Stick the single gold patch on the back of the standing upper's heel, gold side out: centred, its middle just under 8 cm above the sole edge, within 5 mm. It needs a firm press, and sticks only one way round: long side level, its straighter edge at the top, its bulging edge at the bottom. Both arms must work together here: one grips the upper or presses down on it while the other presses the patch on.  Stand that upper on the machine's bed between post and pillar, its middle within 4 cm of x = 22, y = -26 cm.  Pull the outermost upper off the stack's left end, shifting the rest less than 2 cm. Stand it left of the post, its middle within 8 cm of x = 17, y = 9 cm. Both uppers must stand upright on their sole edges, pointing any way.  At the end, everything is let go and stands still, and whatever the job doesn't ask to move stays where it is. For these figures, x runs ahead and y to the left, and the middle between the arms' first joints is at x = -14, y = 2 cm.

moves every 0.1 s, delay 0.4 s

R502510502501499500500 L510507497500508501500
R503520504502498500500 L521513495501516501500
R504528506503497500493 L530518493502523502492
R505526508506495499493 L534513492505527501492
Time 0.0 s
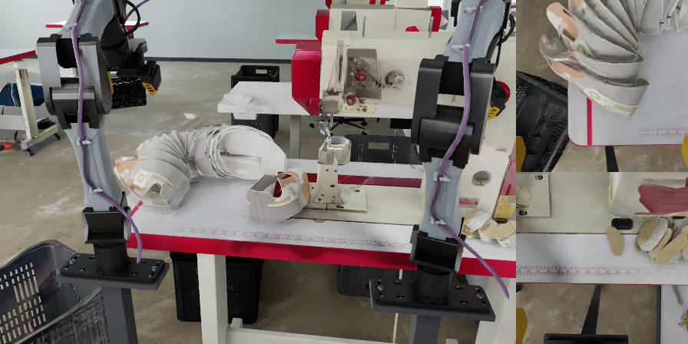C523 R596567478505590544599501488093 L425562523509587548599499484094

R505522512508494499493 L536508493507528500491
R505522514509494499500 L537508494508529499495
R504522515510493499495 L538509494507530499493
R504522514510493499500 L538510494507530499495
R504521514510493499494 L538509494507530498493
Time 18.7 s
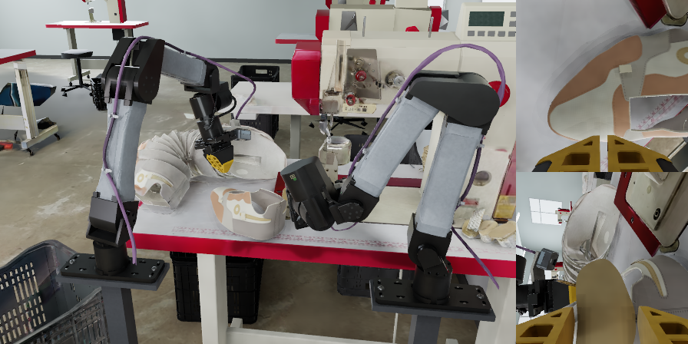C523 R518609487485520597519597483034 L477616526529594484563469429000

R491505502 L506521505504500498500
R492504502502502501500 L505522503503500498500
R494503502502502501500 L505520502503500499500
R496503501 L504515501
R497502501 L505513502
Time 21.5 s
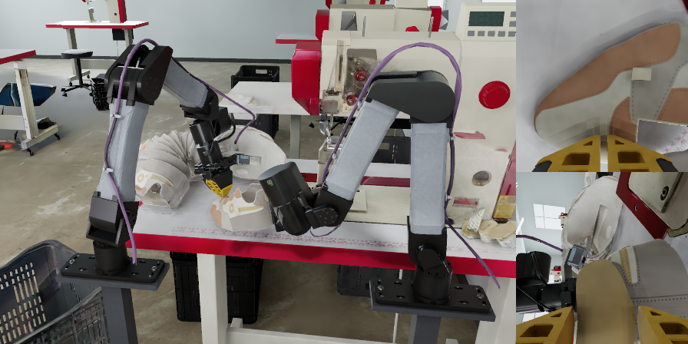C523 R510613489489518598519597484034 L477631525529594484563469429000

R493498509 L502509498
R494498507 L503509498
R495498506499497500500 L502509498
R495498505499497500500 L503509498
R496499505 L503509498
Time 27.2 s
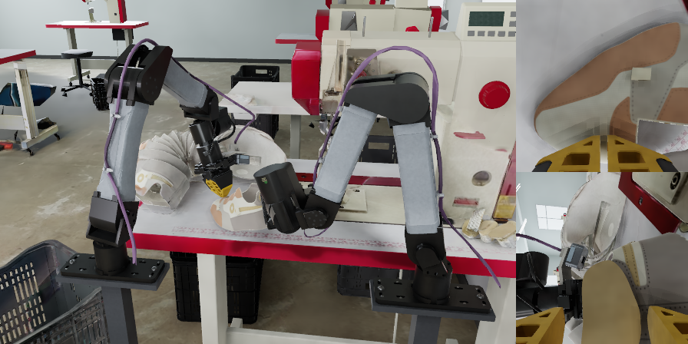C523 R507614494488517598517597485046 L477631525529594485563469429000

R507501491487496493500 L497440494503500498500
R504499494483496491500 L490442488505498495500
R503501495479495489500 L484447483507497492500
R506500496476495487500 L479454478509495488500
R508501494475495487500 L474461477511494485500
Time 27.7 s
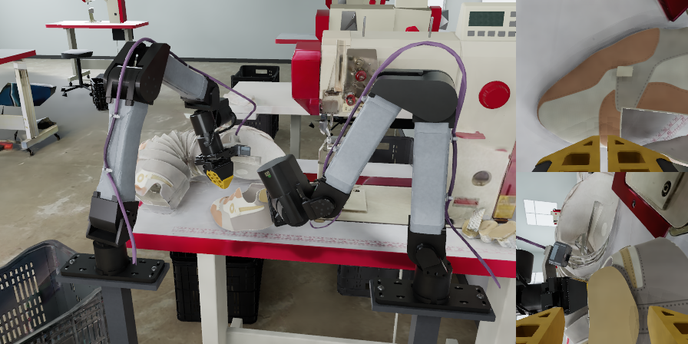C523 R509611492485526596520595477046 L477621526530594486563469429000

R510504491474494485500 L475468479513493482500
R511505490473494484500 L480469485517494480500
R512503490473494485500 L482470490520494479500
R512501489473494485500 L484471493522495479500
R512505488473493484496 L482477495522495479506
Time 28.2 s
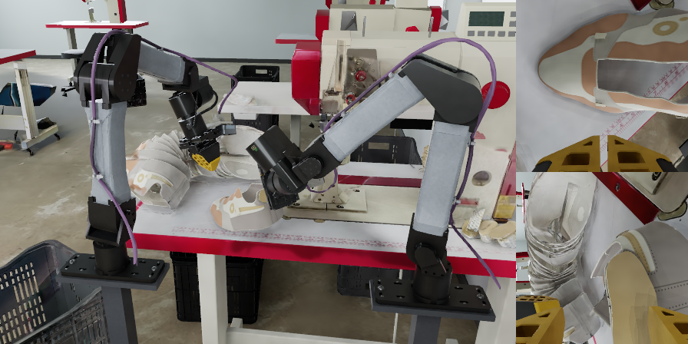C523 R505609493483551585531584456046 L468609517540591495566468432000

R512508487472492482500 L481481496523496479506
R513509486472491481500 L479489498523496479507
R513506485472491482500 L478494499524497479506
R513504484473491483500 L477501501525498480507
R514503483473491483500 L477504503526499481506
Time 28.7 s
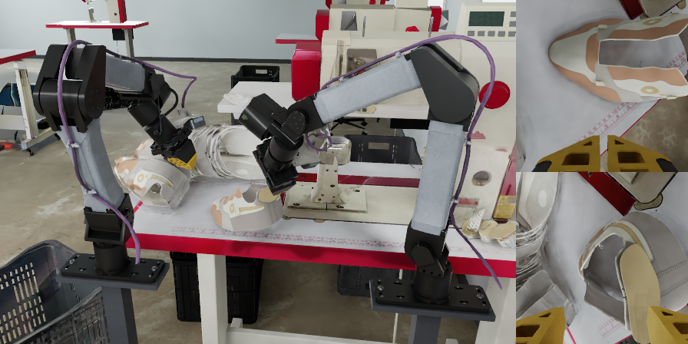C523 R504606494485575564543564436044 L457605511558580517568464436001

R515505483479493485500 L486498505524502486500
R516504482480493485500 L487499506525503488507
R516503482481494486500 L486501507524503489506
R514500486481494487500 L482508504521500489500
R515501487486496489500 L489501504518502493500
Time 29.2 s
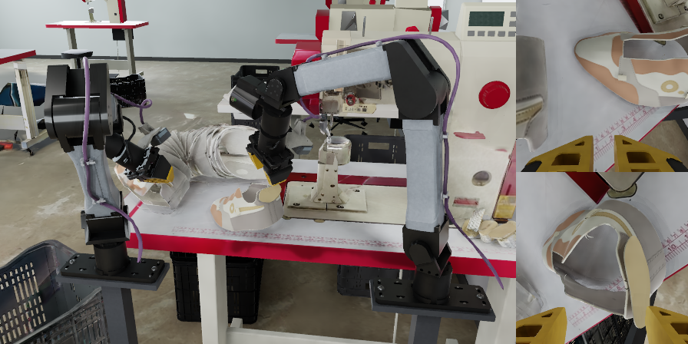C523 R503605495491592538556536426044 L444612508571559538567459439010

R516501485487496489500 L492497504518503494506
R516501484488496489500 L492496505517502495506
R513500487489497490500 L490499503515500495500
R514500488490497491500 L493498502514500496500
R515500488491498491500 L495497502513501496500
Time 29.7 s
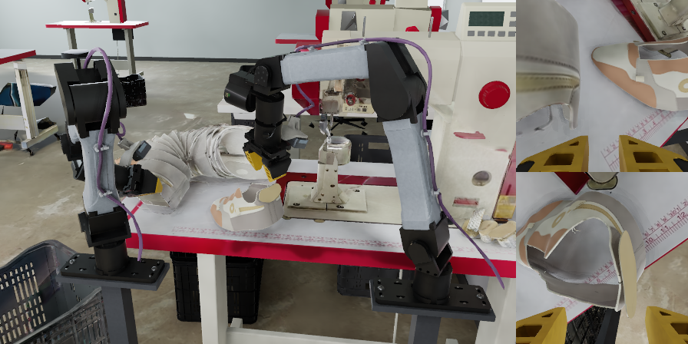C523 R503604494497597523562520424044 L439618508576546546564460435017

R514500489492498492500 L496497502511501496500
R514500489492498492500 L495497501510500496500
R513500489492498492500 L495496502510499497500
R513500489492498492500 L494495502510499497500
R513500490493498492500 L497494501508500497500
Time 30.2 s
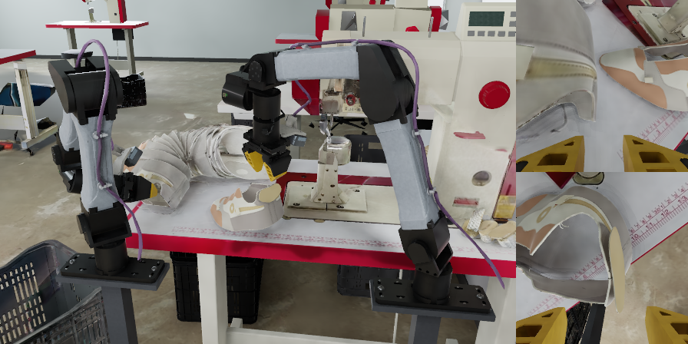C523 R503604493500599515565512425044 L435621509577538551563461433020

R514501489495499493500 L499492501507500498500
R514501489496499493500 L500490502506500498500
R513501490496499494500 L500489502505500498500
R513500490496499494500 L500489502504499498500
R512500491497500495500 L500490502503499497500
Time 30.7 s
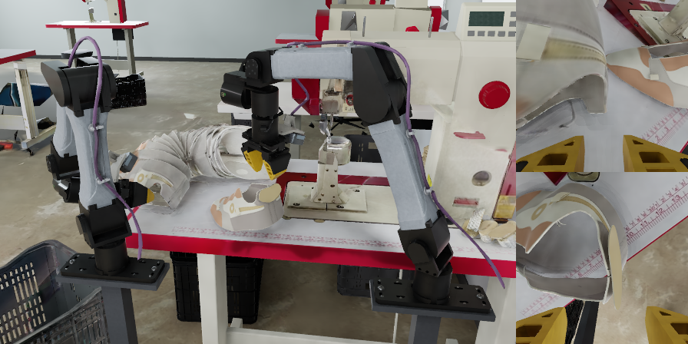C523 R503604493502599511566507425044 L433623509578534553563464431020

R509500493498500496500 L500491501503499498500
R506500495499500497500 L500492501
R504500497 L500494500
R502500498 L500496500
hold
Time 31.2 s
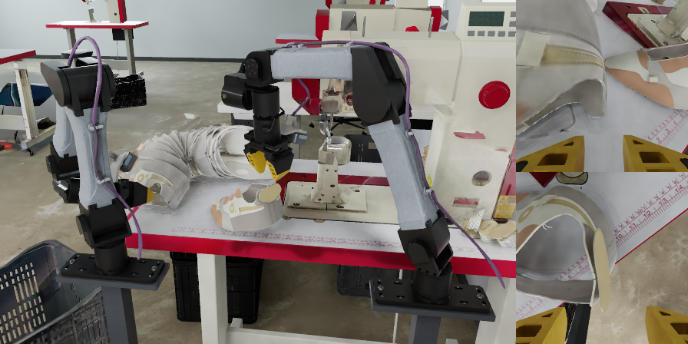C523 R505604491505600508567503426044 L433622509578532554563465430020

hold
hold
hold
hold
R500499502
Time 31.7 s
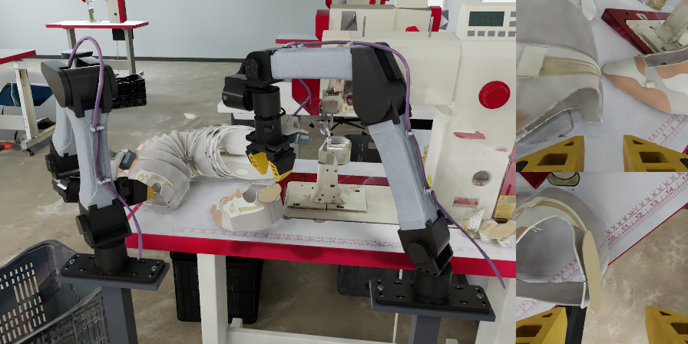C523 R506604490507600507567501425044 L433620509578530555562465430020

R500499502
R500499502
R498505505499500499495 L505505504499502500500
R495511508498500498495 L511510507498504501500
R493517509497500497493 L513511509499504501500
R492521510496500497495 L513511509
R494521509497500498495 L510511508
R496518509 L509509509
R496512508 L506507508
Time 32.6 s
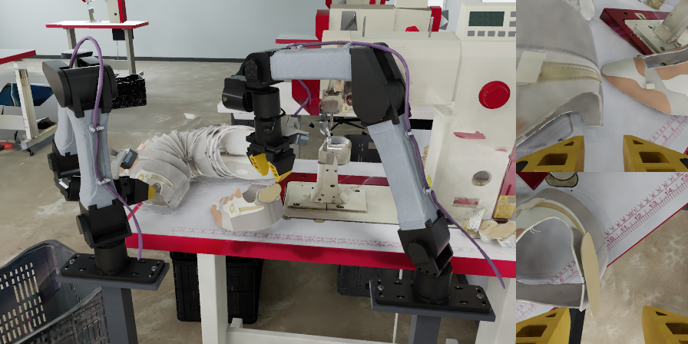C523 R506606491508599506567499425037 L435621511580531552560466428020

R496515507 L505507508
R496517506 L504507508
R496518506 L506508507
R496517507499499501495 L505508507501499503500
R496516507500499501495 L505508507501498503500
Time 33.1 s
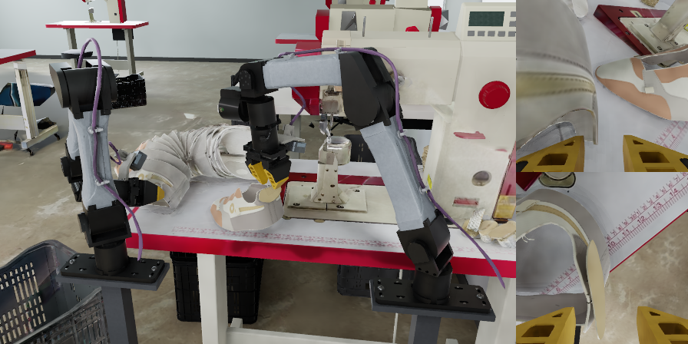C523 R506610492511599504566495425033 L439623512581530551559463428020

R497517507 L505508508501498504500
R497516506 L504508507501498504500
R496512506 L501506507502498504500
R495508507 L499505505502498504500
R496508506 L499506504501498504500
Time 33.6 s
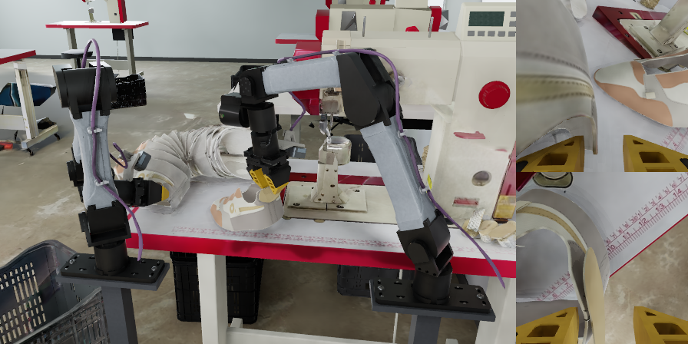C523 R506614492512599503566494425029 L442624514581529550558462428020

R496508506 L499506502501499504500
R496508506 L499506502501499504500
R496507506 L500505502501499503500
R497507505 L500504502502499503500
R497505504 L499502502
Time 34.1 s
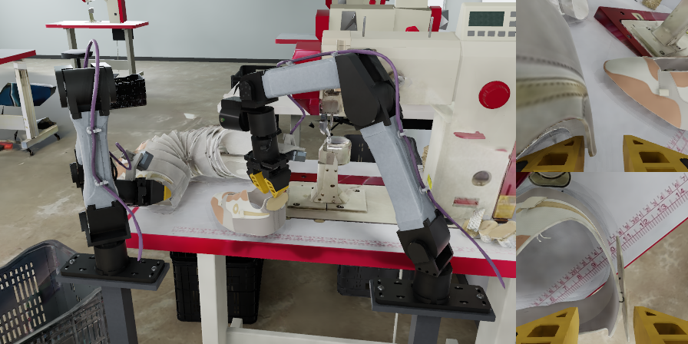C523 R506615492512599503567494426029 L442624515581530551559462429020

R498503501 L499501502
hold
hold
hold
hold
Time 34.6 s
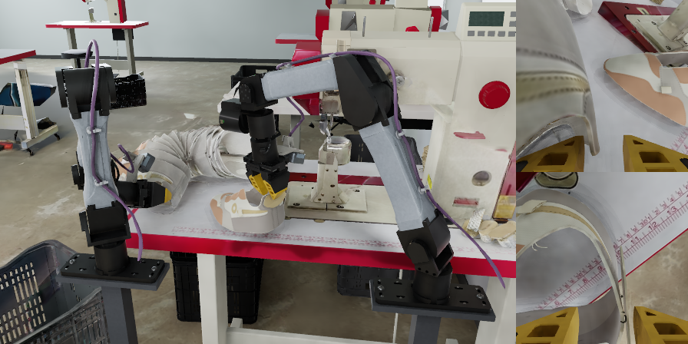C523 R505617493511599504567495426029 L442625515579532552561465429020

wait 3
R500501499
R500503499
R500503499499500500495 L500500499499500499495
R500502499499500500495 L500500499499500499495
R499501500500500501490 L500500499499500499491
R499501500500500501490 L500500499499500499492
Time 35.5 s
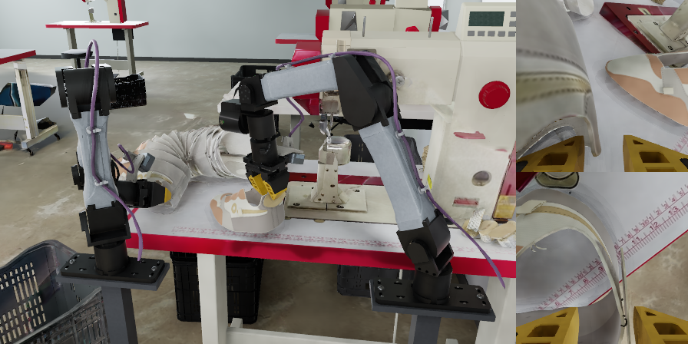C523 R505617493511599504567495426029 L442625515579532552561466429020

R499501500500500501490 L500499500499501499494
R498499501500500501492 L500499500500501499495
R498499501500500501493 L500499500500500499495
R498499501500500501495 L500497501
R499499500500500501495 L500497501
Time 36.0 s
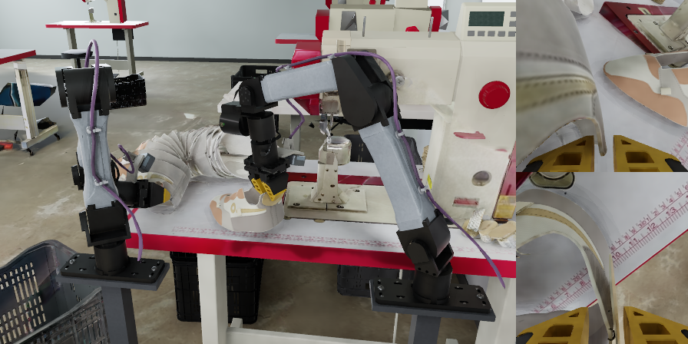C523 R506618493512599503567494426014 L442626515579532552561465429005

R499499500500500501495 L500497501
R500499500500500500495 L500497501502501500505
R501499499500500500505 L500497501
R501499500 L500497501
L500497501
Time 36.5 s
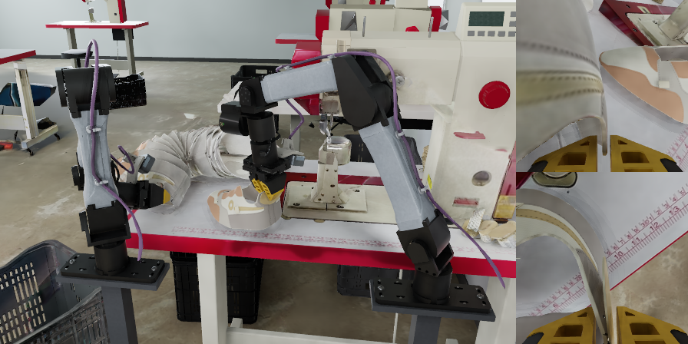C523 R505618493511599503567495426008 L442626515579532552561463430004

L500497501
L500498501
L500498501
hold
hold
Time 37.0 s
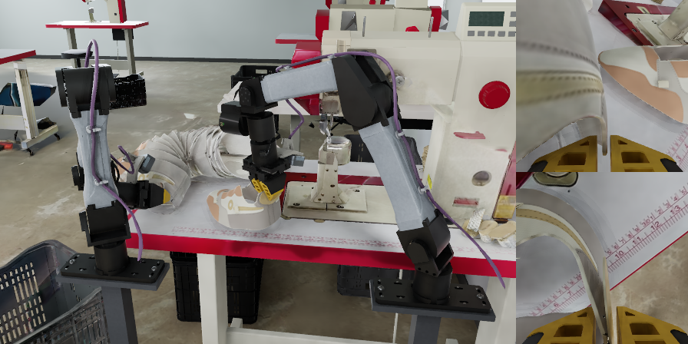C523 R505618493511599503567495426008 L442626515580532552560464429004

hold
hold
R508493494 L504499499497498502500
R516486488501500501500 L508499497495497503500
R529486483502501502500 L510500496493496504500
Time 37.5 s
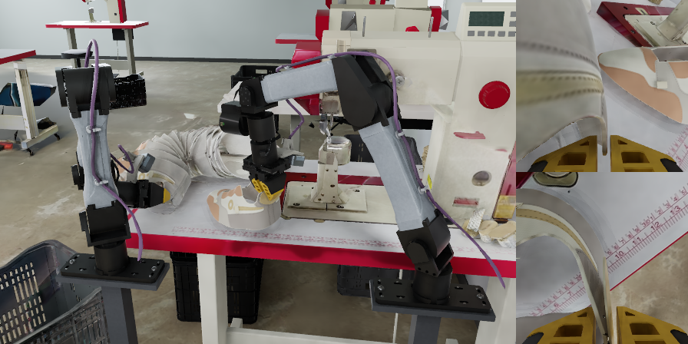C523 R505618493511599503567495426008 L442625515580531551560465428004

R536483482505501505500 L510503494493496504500
R535485484506501506500 L508504494493496504500
R532489487507501507500 L507505494493495504500
R530493489508501507500 L508506492492495504500
R530495489508501507500 L508506492492495504500
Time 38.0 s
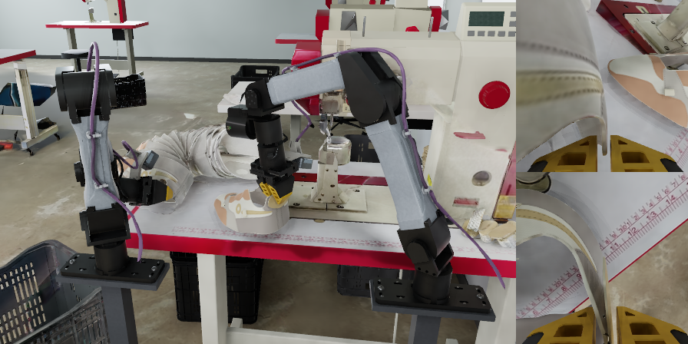C523 R516618487513599501566493425008 L445624515578536551562463431004

R530494490508501507500 L507507491491495504500
R531493490509501507500 L507507490491494504500
R530494491508501507500 L506508490491494504500
R532495491508502506500 L505508489490493505500
R533495492509503506500 L504508489489492506500
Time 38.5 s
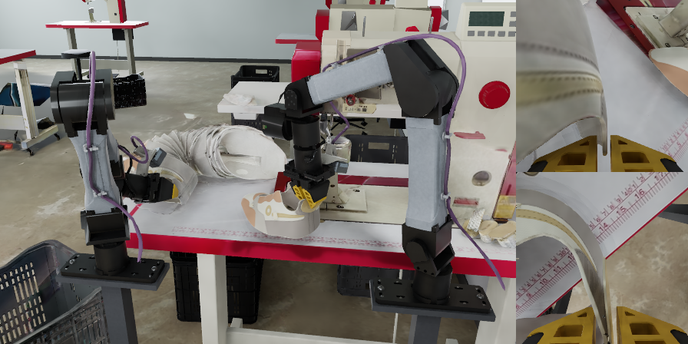C523 R530617480509600505564498423008 L449622513576541551565463434004

R532496492508503505500 L503509488489492506500
R534496493508504505500 L501509488488492507500
R535496494508505505500 L499509488487491507500
R535498494508505504500 L498508490487491507500
R535497494508505504500 L497504492487491508500
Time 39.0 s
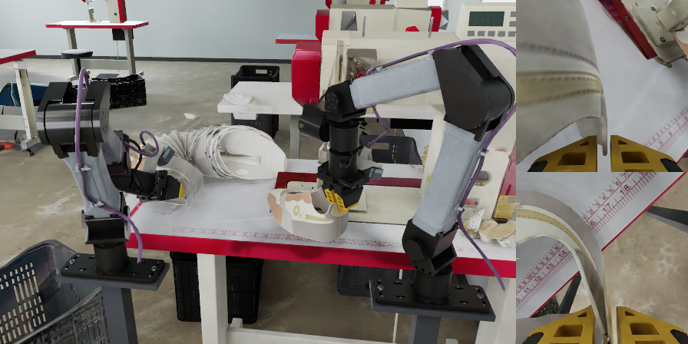C523 R546617473503599511560507420008 L453621509573548549567460438004

R535498493507505504500 L496500495488491509500
R534499493505504503500 L495499496489491509500
R522499494503501502500 L493501499492491508500
R517500493502499502500 L492503499492492507500
R515500494503499502500 L493502500493492507500
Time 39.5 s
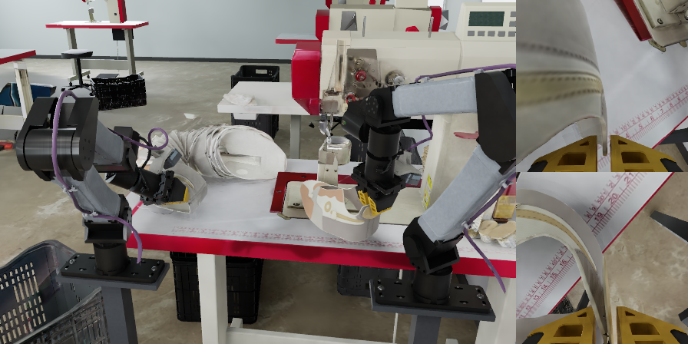C523 R562616471501598519548517414008 L456621503570558542571456444004

R516499494503501502500 L494501500494493507500
R512498495503499501500 L494501500495493506500
R508499497502498502500 L493502501496493506500
R507500497502498502500 L493502502496494505500
R506500497502499502500 L493502502496494505500
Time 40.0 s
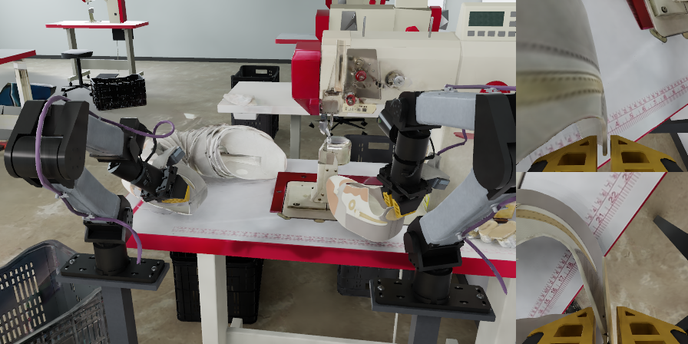C523 R573616468501597523541520411008 L457620500566565538574455450004

R505499498503499501500 L494502502496494505500
R505499498503499501500 L494502502497494505500
R504499499503499501500 L494502503497494505500
R502499500503498501500 L493503504498494505500
R499498500502498501500 L493503504498494505500
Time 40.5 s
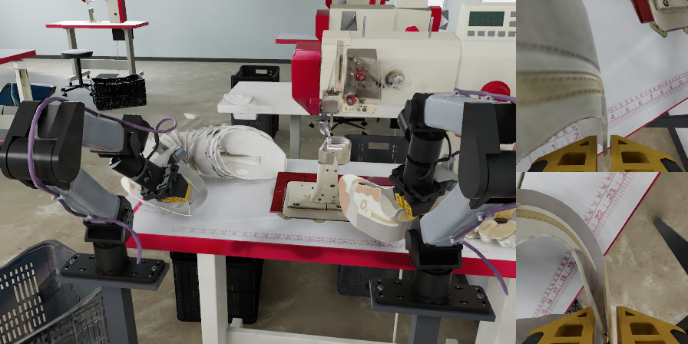C523 R577616467500597523539521411008 L457619499564568536575454452004

R497498501502498501500 L493503505499494504500
R497498501502498502500 L493503505499494504500
R497498501502499501500 L494503504499495504500
R498498502502499501500 L494503504500496504500
R498498501 L495503503500497503500
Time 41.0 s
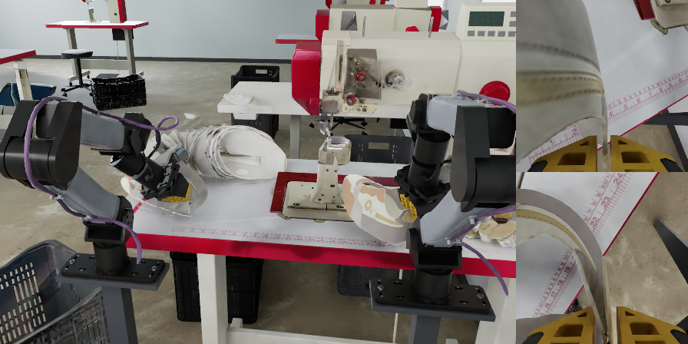C523 R579616466500597524539522411008 L457619499563569535576455453004

R498499501 L497502502
R499499501 L499501501
hold
hold
hold
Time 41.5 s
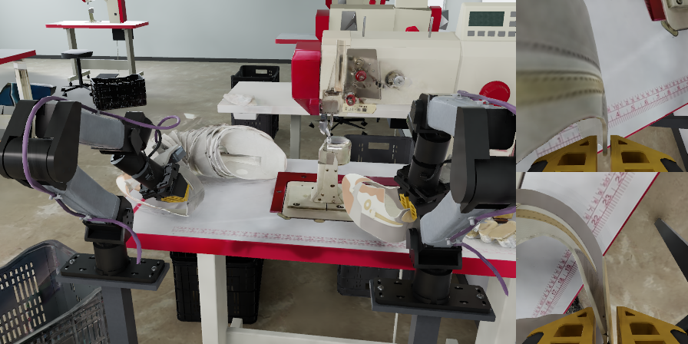C523 R579616467499597525539523411008 L456620500559572537579457457004

R501501508501507500500 L500488494497501507500
R502501514502515501500 L501477488494501515500
R504502520503522501500 L501466485493503520500
R505501527505526500500 L499466484493504522500
R508500532506528499500 L493474485492505524500
R509499534507529498500 L491481485491508526500
R510498539507528498500 L490483487493511526500
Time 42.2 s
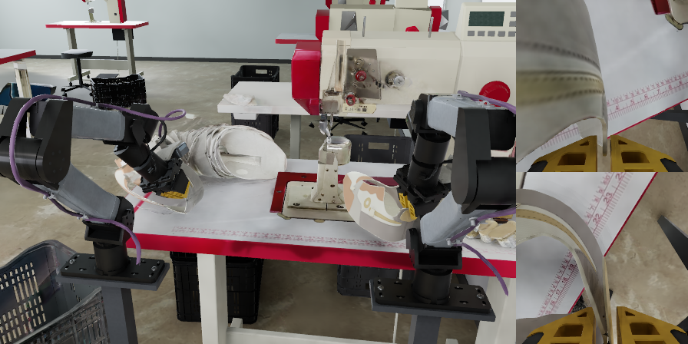C523 R578616468499597525532524408008 L457612498552578535582465455004

R509497544506527498500 L491481488495513525500
R508495549506525498500 L491484489496516524500
R506494551507522498500 L491485490497518523500
R506496541507517498500 L492491491498520523500
R506499529506512497500 L493495491499521522500
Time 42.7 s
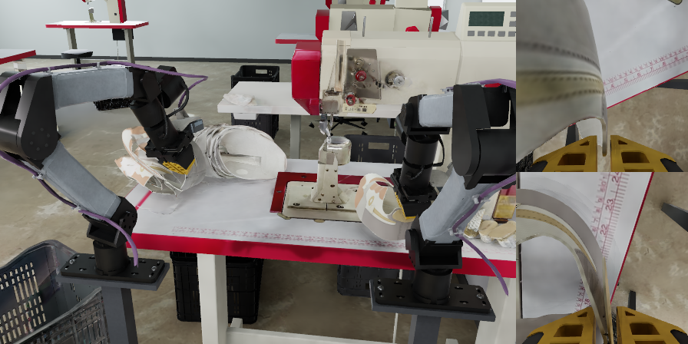C523 R578621475504598520503520402008 L458600495531592525584486447004

R506501520504508497500 L494499493499522521500
R506502516503505496500 L495502495500523520500
R506503515503504496500 L496503497500524520500
R506504514503503496500 L497504497501525519500
R506502512503503496500 L498503499501525519500
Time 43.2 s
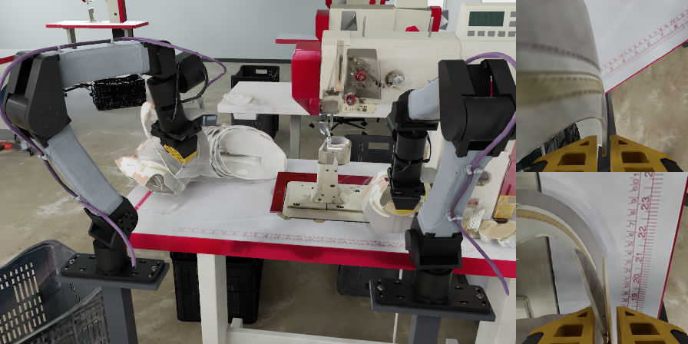C523 R578623485506598519486519403008 L458594493511597520569507428004

R506501509502503496500 L498504499501525519500
R506501509502503496500 L498504500501525519500
R506501508502503496500 L497505501500524520500
R506501508502503496529 L497505502500524520500
R506501508502503496529 L497506503499524521500
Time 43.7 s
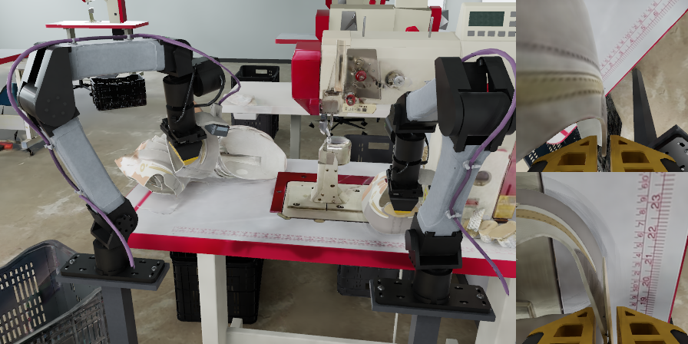C523 R578625487506598519486520403008 L460595493498598522546520413004

R506500506501502497517 L497507503499524521500
R504499503 L497507504498524521500
R501486498 L496508505498524522500
R499473495 L496509506497523522500
R497462493 L496510507497523523500
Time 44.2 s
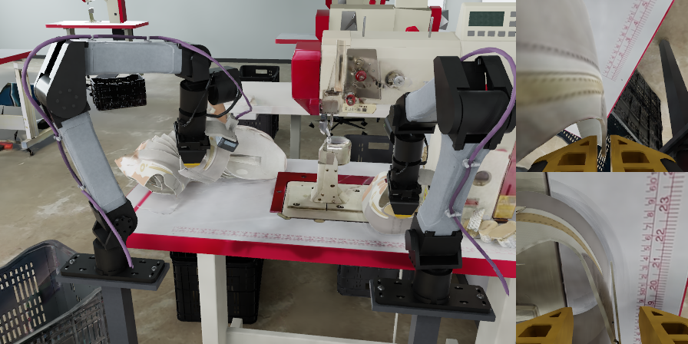C523 R579625488508598520484521404036 L461598493484595526515528405004

R496458487 L496511508496523524500
R495459478501500499500 L497512509496523524500
R494462470502500499500 L497512510495523524500
R494463464504500498500 L498512511495523524500
R495462463506500498500 L499513511496523524500
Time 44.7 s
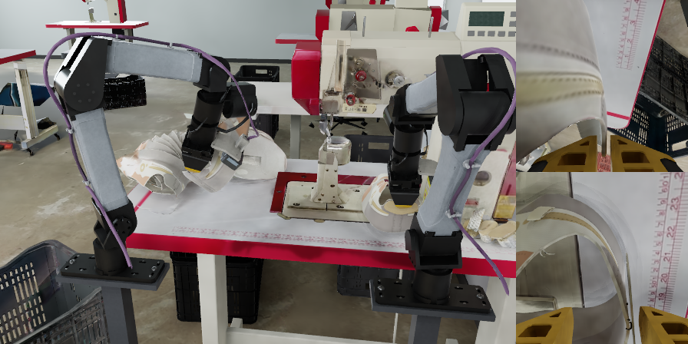C523 R579616491509596525484526405036 L462602496470591530484527405004

R498474472503501499500 L500514512496523524500
R501487480 L501514513496522523500
R502497487496501499500 L500515513496522524500
R501500491496500499500 L500516513496522524500
R501499492 L499516512495522524500
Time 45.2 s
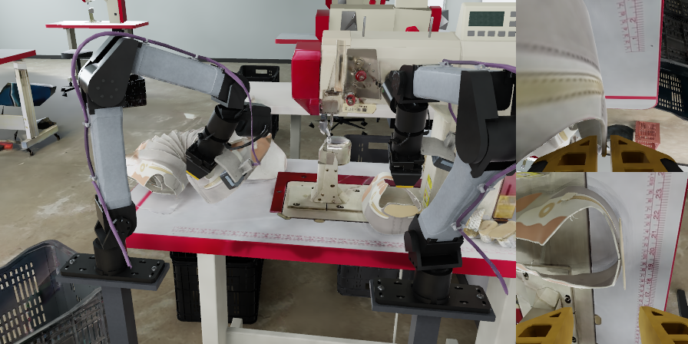C523 R576601483510593536486537408036 L462607500456582536455514412004

R500498493 L498517512495521524500
R500498495 L496518509495518522500
R500498497 L495519506496515520500
R500499498 L494517503496512517500
L493515502497509515500
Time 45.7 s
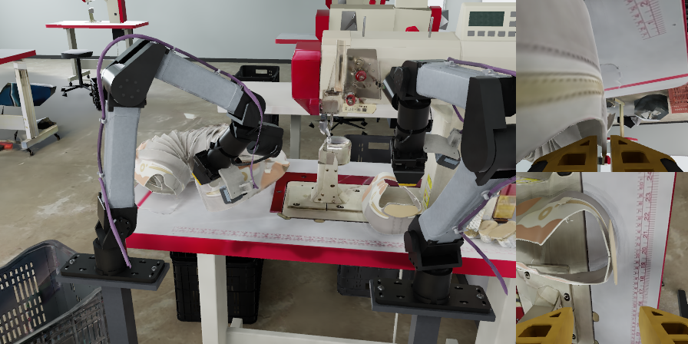C523 R577601480512594533484535408036 L464612505448573545434500425004

L493514501497507513500
L492514500497506513500
L492515499496505512500
L491514498496505512500
L491511497497504511500
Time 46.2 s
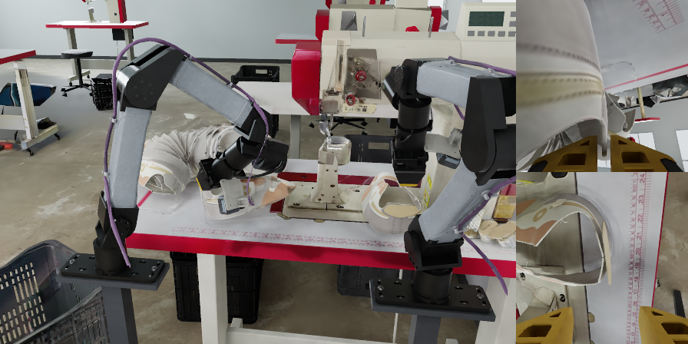C523 R577601479512594532485533407036 L465617507445566551427490433004

L490508497497503510500
L490506496497503509500
L490505496497503509500
L490505496496503509500
L490505496496503509500
